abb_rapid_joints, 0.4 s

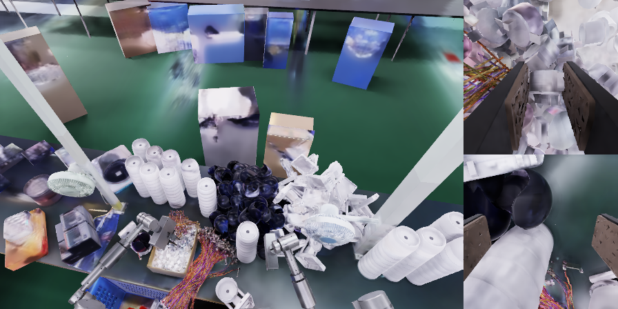R joints 109 -117 -93 -104 -7 104 110, 366 -178 172, 24 0 -97, -97 0 -24, 77. L joints 62 83 -69 -80 -54 80 78, 473 312 108, 0 -34 -94, -93 34 -12, 23. Camera -66 -12 1433, 66 0 -75, -2 -100 -2
T_ROB_R: MoveAbsJ [109.2,-116.8,-92.8,-103.9,-7.3,103.6,109.9], vmax, fine, tool0;
T_ROB_R: g_MoveTo 76.9;
T_ROB_L: MoveAbsJ [61.8,82.6,-69.3,-80.4,-53.6,79.7,78.1], vmax, fine, tool0;
T_ROB_L: g_MoveTo 23.1;

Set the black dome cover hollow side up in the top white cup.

T_ROB_R: g_MoveTo 77.7;
T_ROB_L: MoveAbsJ [61.7,81.5,-70.0,-83.8,-54.3,82.1,76.2], vmax, fine, tool0;
T_ROB_L: g_MoveTo 17.4;
